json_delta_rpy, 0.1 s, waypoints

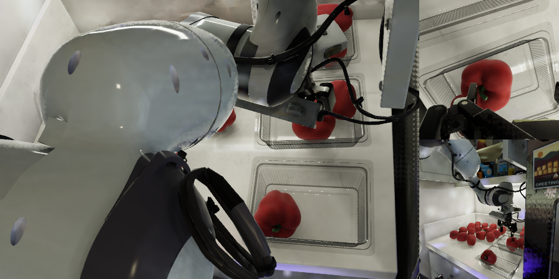R 519 -200 130, 15 1 -99, 41 91 7, 87. Camera -34 -200 848, 57 18 -80, 1 -98 -21

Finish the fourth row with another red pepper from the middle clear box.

{"arm": {"position": {"x": 10.1, "y": -30.5, "z": -6.3}, "rotation": {"roll": 1.6, "pitch": 0.7, "yaw": 0.0}}}
